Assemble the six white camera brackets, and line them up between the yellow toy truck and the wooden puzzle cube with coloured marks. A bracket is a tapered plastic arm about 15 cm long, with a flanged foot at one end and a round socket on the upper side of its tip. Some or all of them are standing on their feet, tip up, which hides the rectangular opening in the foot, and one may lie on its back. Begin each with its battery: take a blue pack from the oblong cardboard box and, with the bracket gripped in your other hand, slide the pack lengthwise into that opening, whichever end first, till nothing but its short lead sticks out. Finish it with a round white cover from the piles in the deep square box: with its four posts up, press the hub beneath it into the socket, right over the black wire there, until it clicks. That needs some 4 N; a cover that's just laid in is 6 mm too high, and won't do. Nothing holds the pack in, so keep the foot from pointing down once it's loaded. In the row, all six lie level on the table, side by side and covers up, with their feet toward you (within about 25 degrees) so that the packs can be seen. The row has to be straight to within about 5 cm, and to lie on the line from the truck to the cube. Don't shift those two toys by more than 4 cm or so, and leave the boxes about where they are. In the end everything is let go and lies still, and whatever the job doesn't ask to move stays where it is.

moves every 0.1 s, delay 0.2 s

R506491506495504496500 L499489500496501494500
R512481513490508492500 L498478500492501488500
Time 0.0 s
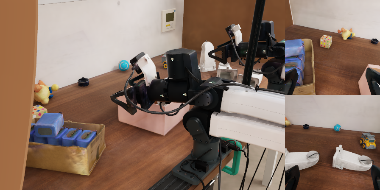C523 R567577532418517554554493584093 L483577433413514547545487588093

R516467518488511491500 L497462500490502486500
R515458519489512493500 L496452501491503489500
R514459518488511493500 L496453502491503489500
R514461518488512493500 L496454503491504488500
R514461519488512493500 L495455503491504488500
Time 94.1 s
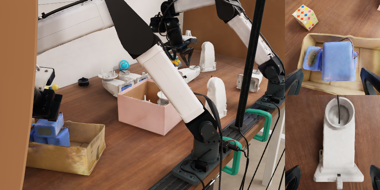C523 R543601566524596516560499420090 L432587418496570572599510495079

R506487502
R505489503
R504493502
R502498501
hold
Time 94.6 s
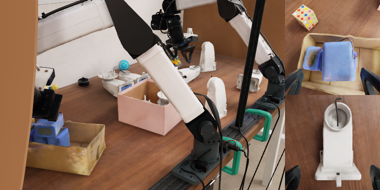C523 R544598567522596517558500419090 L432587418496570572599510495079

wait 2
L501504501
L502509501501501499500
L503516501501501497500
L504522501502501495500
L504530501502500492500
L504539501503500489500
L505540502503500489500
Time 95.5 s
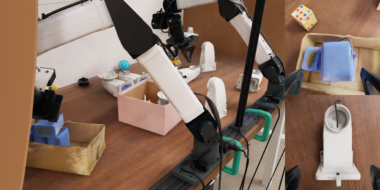C523 R544597567523596517558500419090 L433588418497569572599510494079

L505536502503500490500
R505515499 L504525501502500493500
R510527498 L503520501502500495500
R511528498501501500500 L502518501501500496500
R509521501 L502517501501500496487
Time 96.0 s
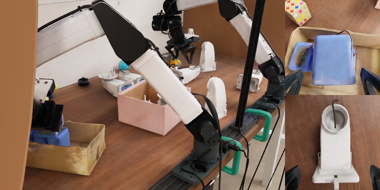C523 R546603566524596515558498419090 L434594418503568573600503494079

R505514504502500503500 L502517501501500496487
R504511505502500503500 L502517501501500496493
R504509505 L503515501501500496500
R502508504 L502509501501500497500
R499503504502498502500 L501504501
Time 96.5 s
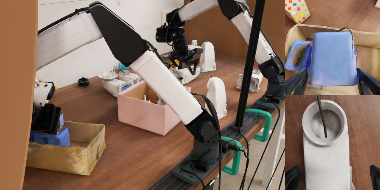C523 R550613566525596514556498417090 L434598418505568573600500494066

R498502504 L500500501501500500460
R498502505 L500500501501500500460
R498503506 L500500501500500500460
R499505507 L500499501500500500460
R499506507 L500500501500500500460
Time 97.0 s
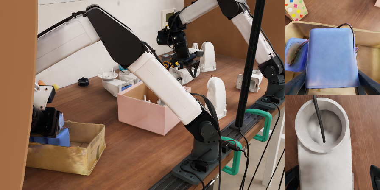C523 R551615566524596515557499418090 L434599418505568573600499494057

R499506505
R499505504
R499504503
R500504503
R499504503
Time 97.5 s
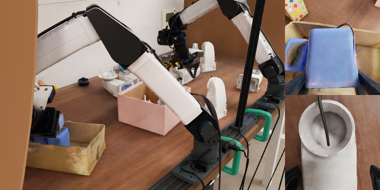C523 R551616567523596516557500418090 L434599418505568573600499494057

R499504503
R500504502
R500504501
R501504500
R502503500
R502503500
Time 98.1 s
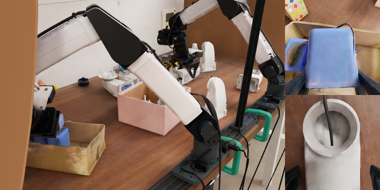C523 R550616568522596517558501418090 L434599418505568573600499494057

R501503500
R501503500
R500502500
hold
R500502500500500500494
R501505501500500500494
R501504500500500500487 L499489499500500503490
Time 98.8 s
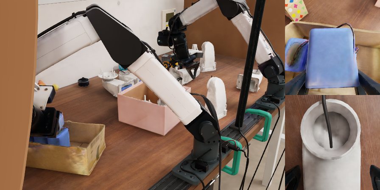C523 R551617568523596517558501418088 L434599418505568573600499494057

R502503500499500499490 L498478499499500506490
R501501500500500500460 L499465500499499506490
R500500500500500500460 L499452501499499507490
R500499499499500500460 L504448507500495501490
R500499499499500500460 L506448512501490496490
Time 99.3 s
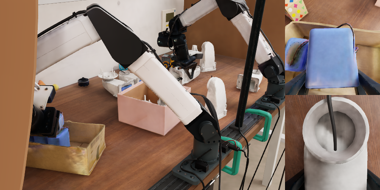C523 R550618569522596517558502418063 L435597418505568573600499494057

R499484498499500500460 L509453515502487491490
R499469498 L513457519504485488490
R495469501 L512465517504488490490
R482463499502498509490 L514467518505488488490
R477457491501495512490 L516465521506486486490
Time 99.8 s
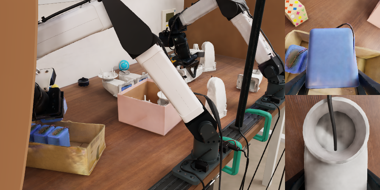C523 R553615567527595514558496418063 L439588421505569573599485507057

R478459491501496513490 L513467519506489490490
R469457485501493517490 L512465519506489491490
R464460477499491519490 L512465518506488490490
R464463474498490519490 L513466518506488490490
R463465469496490519490 L514465520507488489490
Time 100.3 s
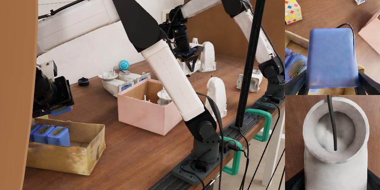C523 R548607564517598513562500421063 L444585425508566574593468520057

R464468466495489520490 L515464521507487488490
R467472468495490518490 L514466519507488489490
R467471465494489519490 L515466519507488488490
R466469464494489520490 L516465520507487487490
R469470466495489519490 L514467519507488489490
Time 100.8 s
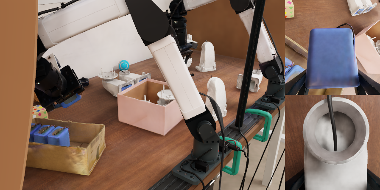C523 R536600554497600509570509429063 L449581430509563577582451531057

R468469464494489519490 L515466520507488489490
R467469462494488520490 L515466520507487488490
R470471465494489518490 L513467519507488489490
R470470462494488519490 L513467519507488489490
R468469461493488520490 L514467519507487488490
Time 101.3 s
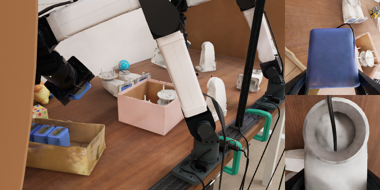C523 R525595544478597502575519437063 L455576435510560579565436541057

R471470463494489518490 L513469518507489490490
R471468461493488519490 L513467519507488489490
R470468460493487520490 L514467519508487488490
R473469463493488518490 L514469518507488489490
R473468460493487518490 L515468518508488488490
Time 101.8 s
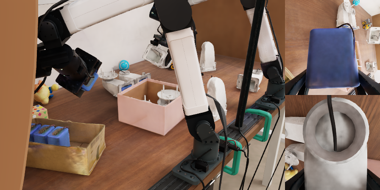C523 R513591534460591494578530445063 L460572440508557582546425547057

R471467458493487520490 L515468519508488487490
R474468461493488519490 L514469518508489488490
R475468458492487518490 L515468518508488487490
R474466458492487519490 L517468518508488486490
R477468460493488518490 L516469517507489487490
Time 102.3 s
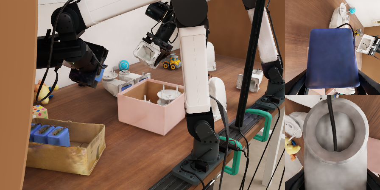C523 R502587524445582483577542452063 L465569444506554584526418551057

R478470458492487517490 L516469518508489486490
R476470457491487518490 L517469518508488485490
R478471460492488516490 L517471516508489486490
R479476457491487515490 L519470516508489485490
R477480456490486515490 L520470517508488483490
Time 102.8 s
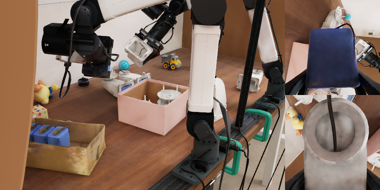C523 R490581513431567471572557461063 L470564450502551586504414551057

R480485460490487513490 L519472515507490485490
R481490458490487511490 L520471515508490483490
R478488457490486513490 L520471516508489482490
R482488460491487511490 L519473514507490484490
R482488458491486511490 L521473514507490483490
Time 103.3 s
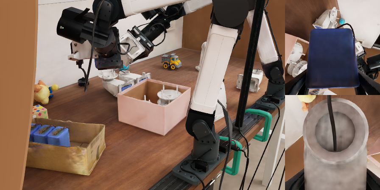C523 R478576502423550459563570466063 L475560455497547588482413546057

R480484460491486513490 L519475513506490483490
R480481461492487513490 L518477512505491484490
R487480469493489509490 L513481507504493488490
R489477473494490509490 L511484505503493490490
R488475475494491511490 L510485505502494492490
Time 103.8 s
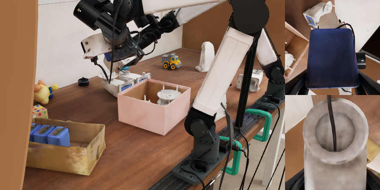C523 R471579492424538447559574468063 L481555459495543590460416538057

R488476475495491510490 L510484505502495494490
R491480474495491508490 L509484505502495496490
R492480477495491507490 L507485504502496497490
R493479479496492507490 L507486503502496498490
R493478480496492508490 L506486502502497499490
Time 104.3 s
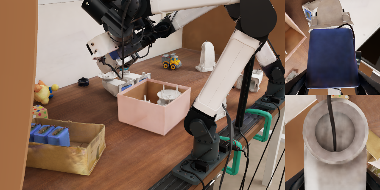C523 R466577487424530442555578469063 L484554461494543590449421534057

R494479479496493508490 L507485502502497499490
R494480479496493507490 L507485503502497500490
R497481481497493505490 L506486502502498501490
R498481484497494505490 L505487501
R499480486497494505490 L504488500502499503490
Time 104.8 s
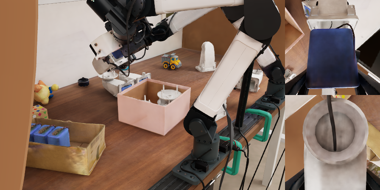C523 R464577485425526440552579469063 L485553462493543590444423532057

R499480487498495505490 L504488500502500504490
R499481487498495504490 L504487500502500504490
R499481487498495504490 L504487500502500504490
R500484488498495504490 L503488500501500504490
R501490492498497502490 L501491500501500503490
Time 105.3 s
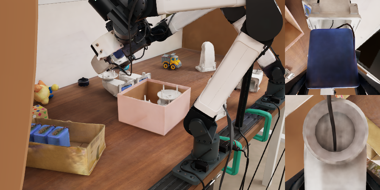C523 R463574483425524438551580469063 L486552462492542590444423531057

R501495497 L499494500
R500497500 L499494500
R500497501 L499494500
R500497501 L499494500
R500498501 L499495500
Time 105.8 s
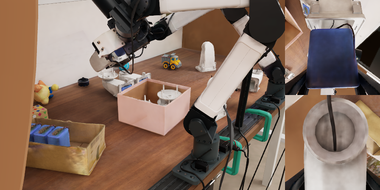C523 R463572481427522435551580469063 L486551462492541591445422530057

R500498501 L499498500
R500498501
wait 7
L500501505
L500503509
L500504508
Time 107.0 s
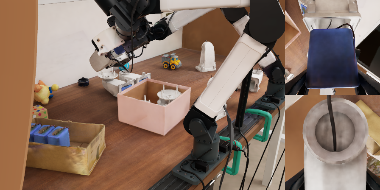C523 R463572481427521435551581469063 L486550463491541591446421530057

L500508507499499498490
L500510507
L500513508498499498490
L501515505498499497490
L499517503498499496490
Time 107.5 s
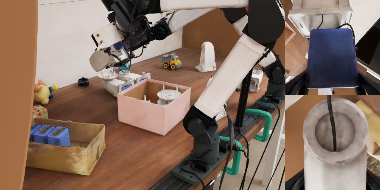C523 R463572481427521435551581469063 L486548467490538592450418529057

L498520502497499495490
L498520503497499495490
L497521504497500495490
L497521503497500495490
L498521501497499495490
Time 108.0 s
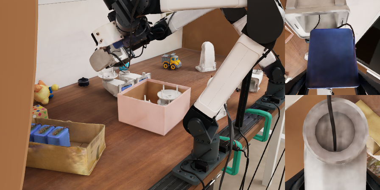C523 R463572481427521435551581469063 L485548468489538592451418528057

L500519501498499495490
L501518501498500495490
L501518500497500495490
L501517500497500496490
L501515500498500496490
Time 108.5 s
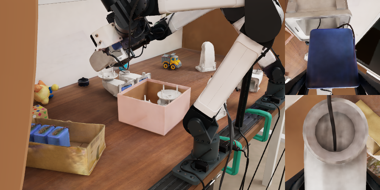C523 R463572481427521435551581469063 L484549468489538592450418528057

L501511500498500497490
L500505500
hold
hold
hold
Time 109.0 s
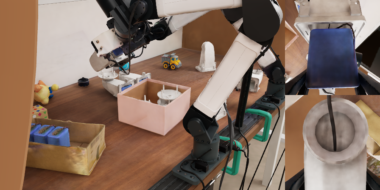C523 R463572481427521435551581469063 L485553468490541591447421530057

L499501500
L498502500
L496504502
L495505504
L493505505
L493507505
L491509506
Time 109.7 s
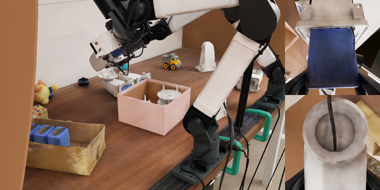C523 R463572481426522436550581469063 L483554469491541591447421530057

L490510507
L490510506
L493507504
L495505503
L495506503
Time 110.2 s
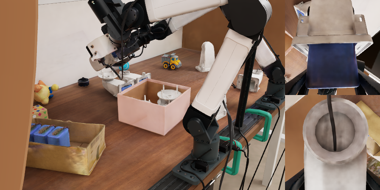C523 R463572481426522436550581469063 L480557472491541591447421530057

L494507504
L493507504
L493507504
L495505503
L497503501
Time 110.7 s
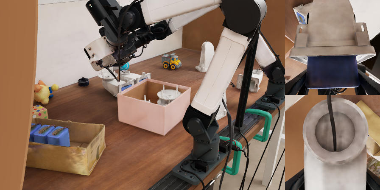C523 R463572481426521436550581469063 L478559473491541591447421530057

L498502500
L499502500
L499502500
L499502500
L499501500
hold
